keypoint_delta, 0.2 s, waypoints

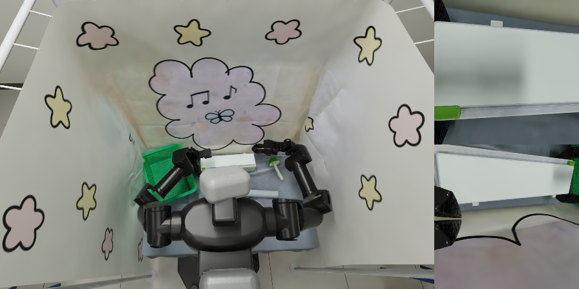R 240 1320 644, -64 71 29, 8 -32 94, 1. L -75 1434 564, 34 94 3, 8 0 -100, 92. Camera 1447, 1 89 45, 100 -1 0

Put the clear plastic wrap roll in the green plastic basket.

R521482484503514466508500521 L491478500501500496500499505
